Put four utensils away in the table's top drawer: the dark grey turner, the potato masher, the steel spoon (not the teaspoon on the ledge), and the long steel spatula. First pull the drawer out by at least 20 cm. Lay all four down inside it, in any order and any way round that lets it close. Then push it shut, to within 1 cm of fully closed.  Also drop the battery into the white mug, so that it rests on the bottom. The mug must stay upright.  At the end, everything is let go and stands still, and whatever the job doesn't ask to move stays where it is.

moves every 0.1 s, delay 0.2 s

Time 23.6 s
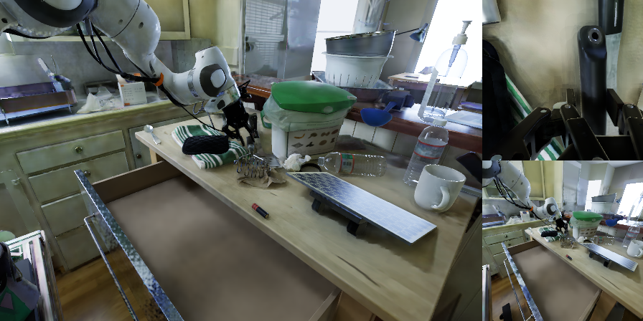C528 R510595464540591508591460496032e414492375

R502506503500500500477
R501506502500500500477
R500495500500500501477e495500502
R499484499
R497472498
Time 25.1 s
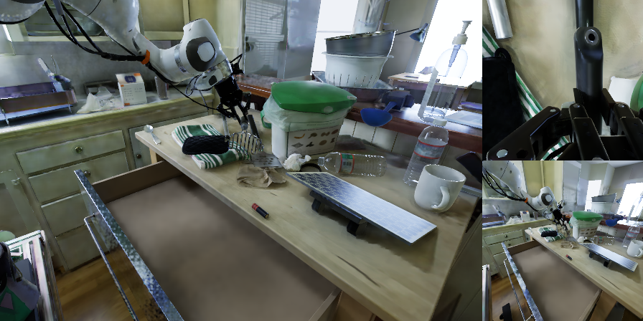C528 R505576466543590510590457497023e404485372

R491488482
R491486485
R493485489
R495486494
R498490497
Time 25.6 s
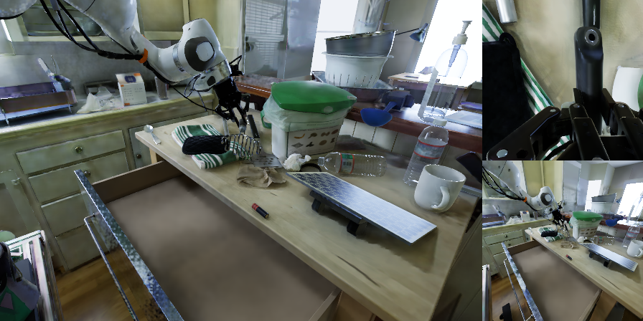C528 R503576462541591507591459498023e404483370

R500496500
R502501502
R502503503
R503503504
R503502504
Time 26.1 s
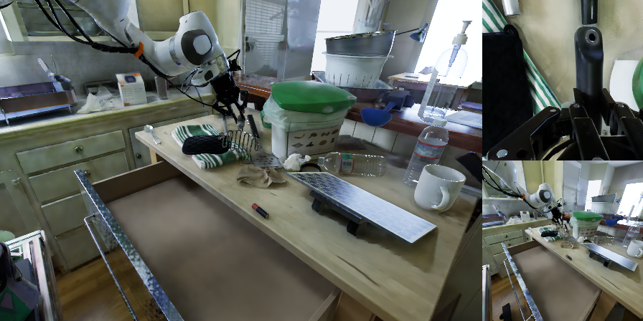C528 R502572460541591508591459497023e403480367

R503502504
R503502504
R503502504
R503501504
R504500504
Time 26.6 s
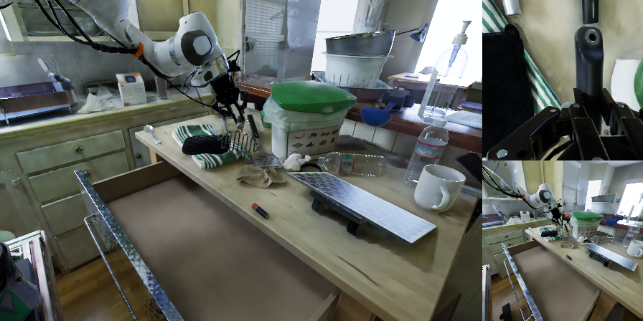C528 R502573460541591507591459497023e403480367

R504498504
R503498504
R503499503
R502500501
hold
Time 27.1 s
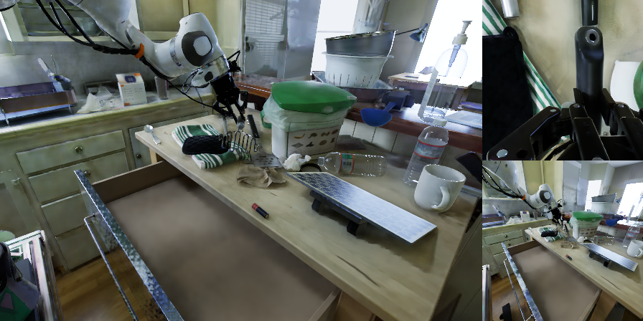C528 R502573461541591507591459497023e403481367

hold
hold
hold
hold
hold
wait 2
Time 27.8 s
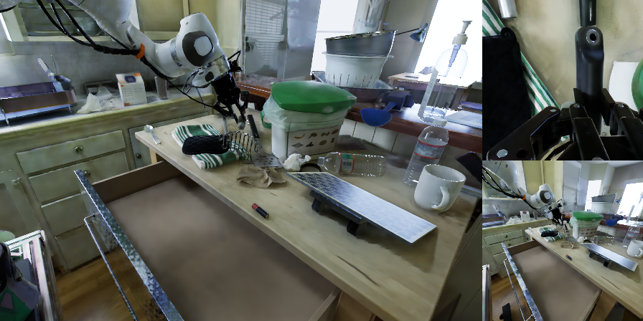C528 R503573461542591507591458497023e403481367

R484501499500497502490
R469501497499494504490
R455502494499491505490
R444501489498489507490
R438499484498488507490
R450496482499490506490
R450496479498489506490
R449497477498489506490
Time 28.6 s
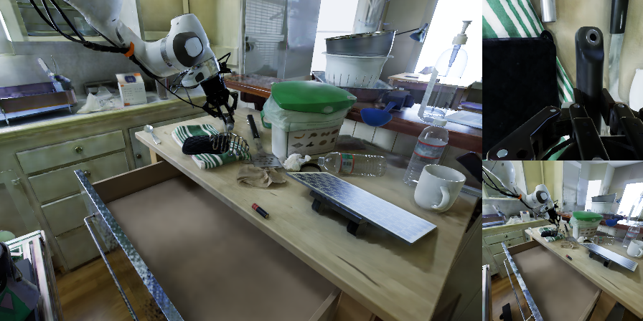C528 R491575462537592509593463504023e400478364

R444499475498488506490
R453499478498490505490
R451500477498489506490
R450500475498488506490
R446501473498487507490
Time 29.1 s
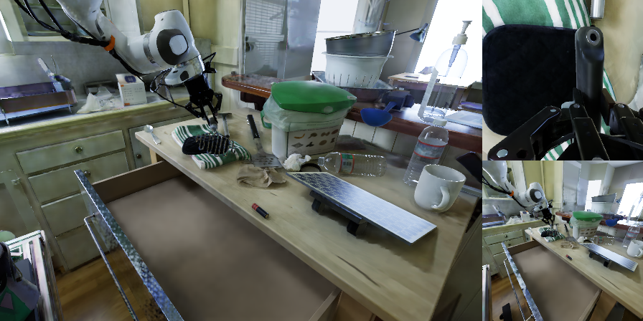C528 R476575459531594511594468514023e397473356

R455500476498490506490
R453500475498490506490
R451500473498489506490
R445502470498488507490
R454501473498490506490
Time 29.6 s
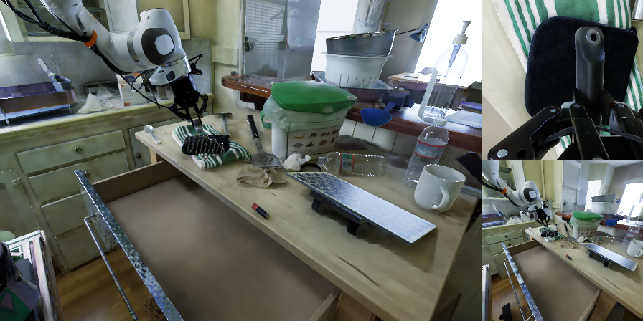C528 R463576454525596512593473524023e395469349

R453500471498490506490
R452501469498489507490
R447502466498488507490
R455501470498490507490
R453501469498490507490
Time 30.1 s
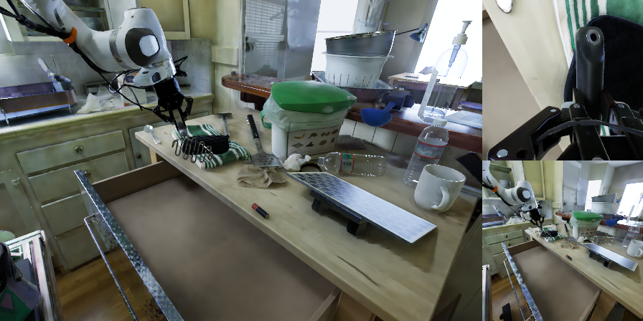C528 R450577449519597513591478535023e393467341

R451501468498490508490
R446503465497489508490
R454502469497491508490
R452503468497490508490
R450504467497489509490
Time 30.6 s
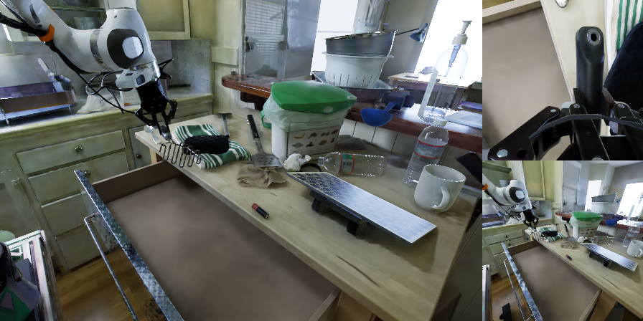C528 R437578442514598513588482544023e392465332

R445506464497488510490
R454504469497490509490
R456511469497491508490
R458519470497491508490
R455527469497490508490
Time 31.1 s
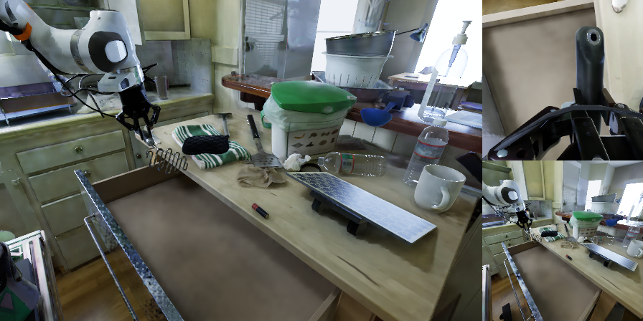C528 R424581436507599512584488553023e391464325

R461536473498492507490
R468542479500494506490
R475547483500496505490
R483537488500497504490
R488540491500498503490
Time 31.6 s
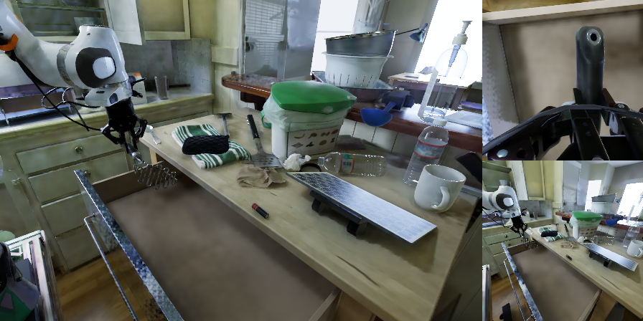C528 R414591429501600510580493560023e391464324

R492543494
R493549494
R494540493
R495543493
R495544494
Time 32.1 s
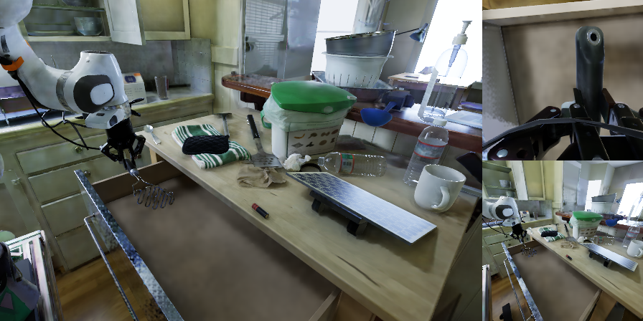C528 R411605427499599511579494561023e390465334

R495548493
R495553491
R494553491
R494548491
R497541493
